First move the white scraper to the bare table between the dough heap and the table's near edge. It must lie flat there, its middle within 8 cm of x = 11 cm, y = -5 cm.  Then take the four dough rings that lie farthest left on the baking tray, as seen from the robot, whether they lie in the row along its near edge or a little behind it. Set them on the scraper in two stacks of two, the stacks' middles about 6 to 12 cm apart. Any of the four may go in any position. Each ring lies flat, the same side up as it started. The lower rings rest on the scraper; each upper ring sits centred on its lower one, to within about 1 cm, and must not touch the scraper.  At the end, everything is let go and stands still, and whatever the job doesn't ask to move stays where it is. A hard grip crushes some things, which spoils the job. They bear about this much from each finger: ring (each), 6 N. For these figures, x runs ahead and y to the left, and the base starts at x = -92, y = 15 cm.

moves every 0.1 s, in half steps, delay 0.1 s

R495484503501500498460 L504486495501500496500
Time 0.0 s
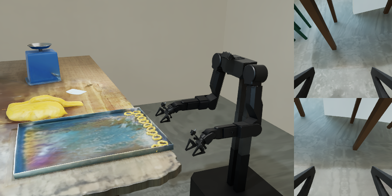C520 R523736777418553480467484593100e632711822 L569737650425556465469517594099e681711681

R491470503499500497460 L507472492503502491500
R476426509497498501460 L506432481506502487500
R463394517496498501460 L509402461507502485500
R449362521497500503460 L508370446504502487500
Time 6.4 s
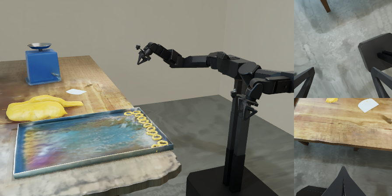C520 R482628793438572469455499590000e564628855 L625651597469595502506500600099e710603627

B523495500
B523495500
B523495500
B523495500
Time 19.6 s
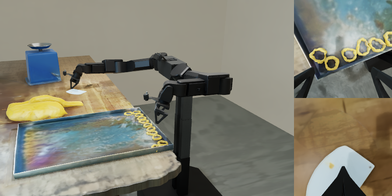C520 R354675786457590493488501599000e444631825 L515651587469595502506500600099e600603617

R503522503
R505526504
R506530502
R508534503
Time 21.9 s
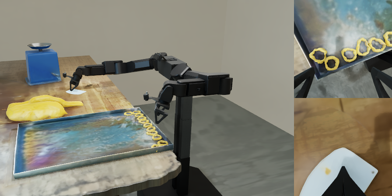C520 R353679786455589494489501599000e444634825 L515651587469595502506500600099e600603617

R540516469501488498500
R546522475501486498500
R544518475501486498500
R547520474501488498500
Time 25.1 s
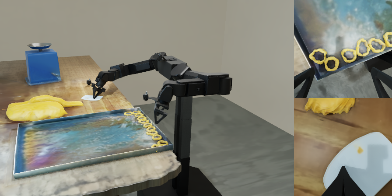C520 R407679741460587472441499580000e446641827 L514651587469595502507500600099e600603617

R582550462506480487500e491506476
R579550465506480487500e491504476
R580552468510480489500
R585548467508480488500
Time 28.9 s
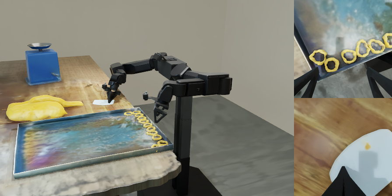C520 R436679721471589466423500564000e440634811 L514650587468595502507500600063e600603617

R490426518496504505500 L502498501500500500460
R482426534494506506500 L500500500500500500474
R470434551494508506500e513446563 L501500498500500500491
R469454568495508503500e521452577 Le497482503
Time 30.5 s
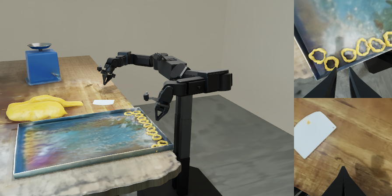C520 R421659764467589468431500572000e461618852 L515651587469595502507500600021e599598618

R461466567496512505500
R461466565496514507500 Le493482502
R469468549496508507500 Le494480504
R473472544498508506500 L507498498
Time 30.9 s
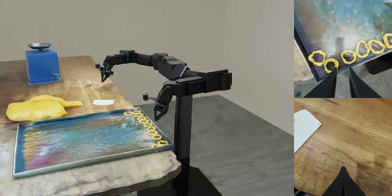C520 R417657774465588469433500574000e467617859 L514652588469595502507500600021e599597618

R475474538496508505500 L501494498
R477474532496508505500
R479476531499508504500
R481476525498506506500
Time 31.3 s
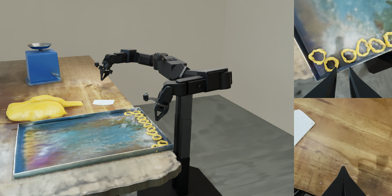C520 R415656779465588469435500576000e470616861 L514651587469595502507500600021e598596619

R481476525496506505500 Le494482504
R484476524496506505500 Le494482504
R484476524498508506500 L505502497
R484476522498506506500
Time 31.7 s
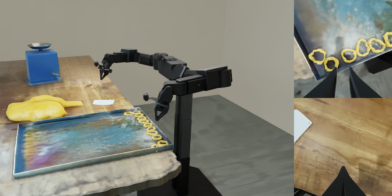C520 R414655781464588469435501576000e471616862 L514651587469595502506500600021e598594619

R485478520498504506500
R485480518498506506500
R487480513498506506500
R490480511498504506500
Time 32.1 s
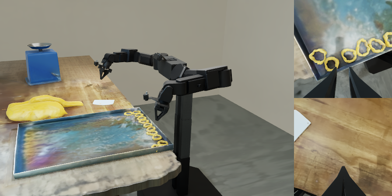C520 R413655782464588469436500576000e472616863 L514651587469595502507500600021e598594619

R490480511498504506500
R490480511498504506500
R491486509
R494492506
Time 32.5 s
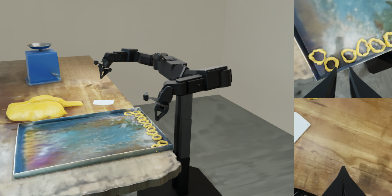C520 R413653783462587469436500577000e472616863 L514651587469595502507500600021e598594619

R497496503
R499496502
R499498502
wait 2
L501500498e502500501
L502504494500494500500e503504499
L503512486502484501500e503512497
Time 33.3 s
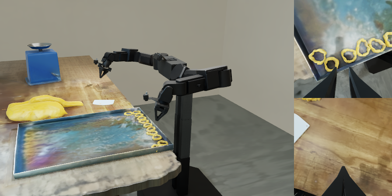C520 R412652783462587469437500578000e473616863 L514651587469595501505500600021e598594619

L502518482504480501500e504520495
L498528480504476499500e501528490
L497534476506470500500e500534487
L492544478509470499500e495542484
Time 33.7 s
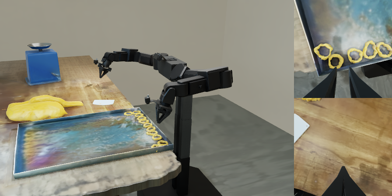C520 R412652783462587469437500578000e473616863 L516654581469595496484498599021e599597619

L491546476509466499500e489544482
L489546475507464498500e487544481
L488546479508464496500e483544482
L482546484510462495500e475542479
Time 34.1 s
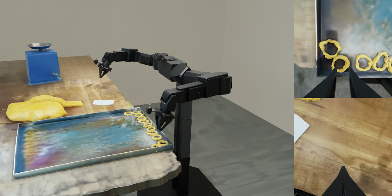C520 R412652783462587469437500578000e473616863 L517662574473596492455494589021e598604616

L479544487508462494500e471538480
L478540491506464494500e466534480
L477532494508466494500e464530482
L473526497506466494500e462524481
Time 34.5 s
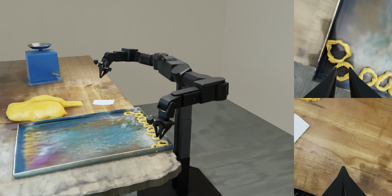C520 R412652783462587469437500578000e473616863 L516669570480598491429492570021e593610613

L473518497504466493500e460520482
L472512501503470492500e459514484
L470504501500472494500e458508486
L472500503499474496500e460502489
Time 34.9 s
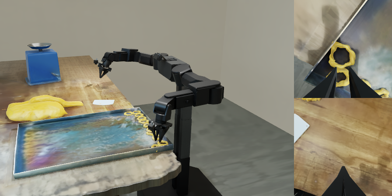C520 R412652783462587469437500578000e473616863 L515672568489599489412495547021e587613610

L474494502499476496500e461496489
L478492503497480495500e465494492
L478490501497484497500e468492494
L480488504497488497500e472492495
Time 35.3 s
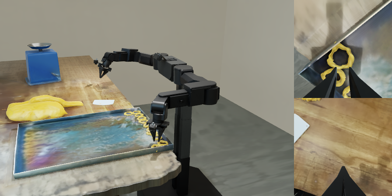C520 R412652783462587469437500578000e473616863 L514672568494599487404498529021e582613609

L480488504496492499500e476494496
L480490504498498499500e482496496
L484492505e486496497
L485494501
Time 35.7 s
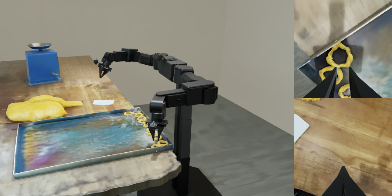C520 R412652783462587469437500578000e473616863 L513671568496599487403499524021e580612608

L485494501
L484494503
L484494503
L487496502
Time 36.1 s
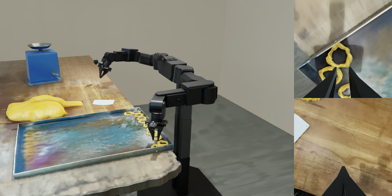C520 R412652783462587469437500578000e473616863 L512670568496599487403499524021e579612608

L496498501
hold
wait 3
L496506499503500499500
L495510496505500497500
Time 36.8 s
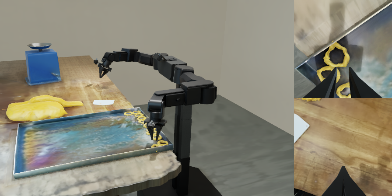C520 R412652783462587469437500578000e473616863 L511670568496599486403499525021e578612608

L495514496508500496500
L498520499509500497500
L501518498509498497500
L503522497510498495500
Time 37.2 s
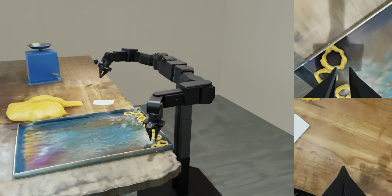C520 R412652783462587469437500578000e473616863 L510671567496599490403499525021e575611607

L501524496509500497500
L501524496510498495500
L503524497510498495500
L501522498508500496500
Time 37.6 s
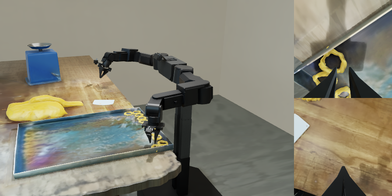C520 R412652783462587469437500578000e473616863 L509674566497600496403498525021e573611607

L504516499506498496500e487492500
L506512502e494492500
hold
hold
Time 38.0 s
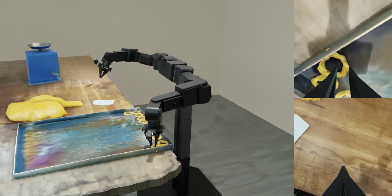C520 R412652783462587469437500578000e473616863 L510677567501600500403501524021e571611607

L498502499
L500508500
L499512502
L501516504
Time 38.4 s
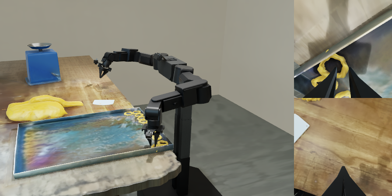C520 R412652783462587469437500578000e473616863 L509677566499600498403500524021e571611607

L501516504
L501516504
L501516504
L501516504
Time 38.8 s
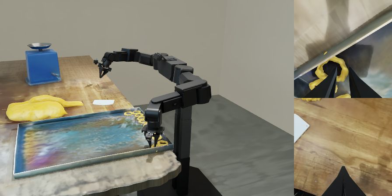C520 R412652783462587469437500578000e473616863 L509679566500600498403500525021e570611607

L501516503
L501516503e494492500
L503516505e494490500
L500500500500500500500
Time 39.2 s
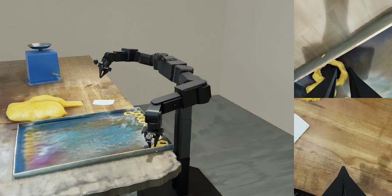C520 R412652783462587469437500578000e473616863 L509680566498600499403498524021e570611607

L500500500
hold
hold
L502502501500500500485
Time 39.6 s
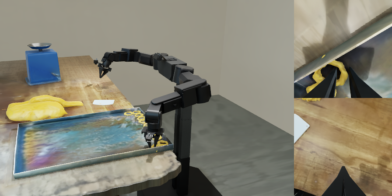C520 R412652783462587469437500578000e473616863 L509680566498600499403498524021e570610607

L502502501500500500485
L501502503503500499495
L501502504
hold
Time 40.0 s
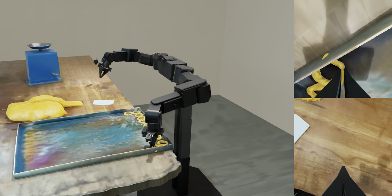C520 R412652783462587469437500578000e473616863 L509680566498600498403499524004e570610607

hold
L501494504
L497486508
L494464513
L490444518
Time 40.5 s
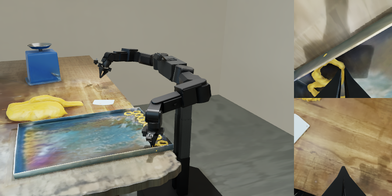C520 R412652783462587469437500578000e473616863 L510677566500600499403500522004e570609607

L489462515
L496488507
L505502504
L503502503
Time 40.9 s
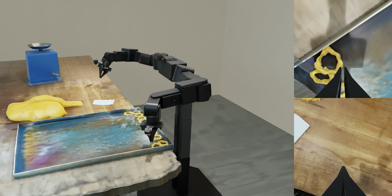C520 R412652783462587469437500578000e473616863 L508672568498600499403498524004e571608607

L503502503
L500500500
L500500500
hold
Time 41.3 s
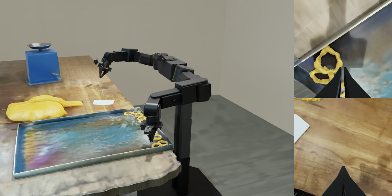C520 R412652783462587469437500578000e473616863 L508672568498600499403498524004e571608607

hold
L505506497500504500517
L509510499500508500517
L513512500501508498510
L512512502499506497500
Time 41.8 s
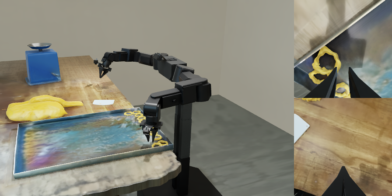C520 R412652783462587469437500578000e473616863 L506672569497600499405498530020e571608607

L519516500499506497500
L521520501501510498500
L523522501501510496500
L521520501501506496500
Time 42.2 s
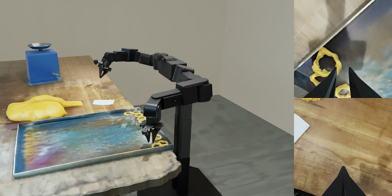C520 R412652783462587469437500578000e473616863 L508674569498600499407498536021e572609607

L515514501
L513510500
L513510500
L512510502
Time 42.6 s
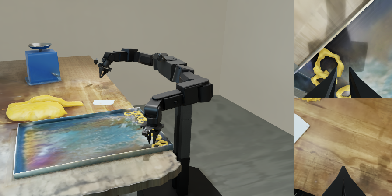C520 R412652783462587469437500578000e473616863 L508675569498600499407499537021e573609607

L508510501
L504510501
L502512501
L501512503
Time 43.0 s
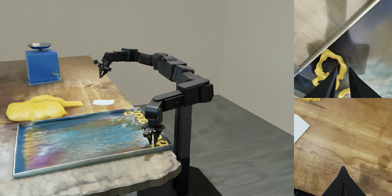C520 R412652783462587469437500578000e473616863 L509677569499600499407499537021e573610607

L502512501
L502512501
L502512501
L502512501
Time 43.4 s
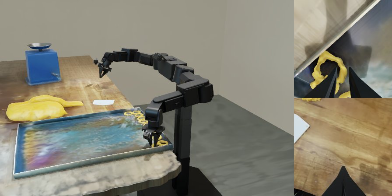C520 R412652783462587469437500578000e473616863 L510679569499600499407499537021e573610607

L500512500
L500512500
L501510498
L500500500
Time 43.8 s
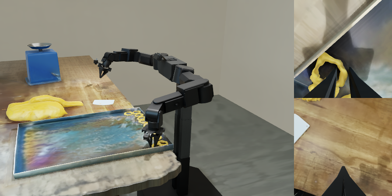C520 R412652783462587469437500577000e473616863 L510680569498600499407499537021e573610607

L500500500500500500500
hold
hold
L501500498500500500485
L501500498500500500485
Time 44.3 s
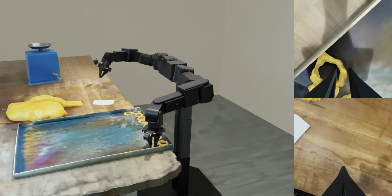C520 R412652783462587469437500577000e472616863 L510680569498600499407499537012e573610607

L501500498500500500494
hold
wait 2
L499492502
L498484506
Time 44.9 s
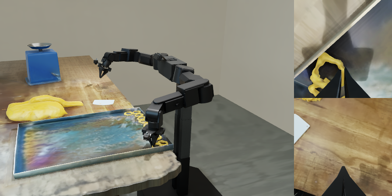C520 R412652783462587469437500577000e472616863 L510680569498600499407499538004e573610607

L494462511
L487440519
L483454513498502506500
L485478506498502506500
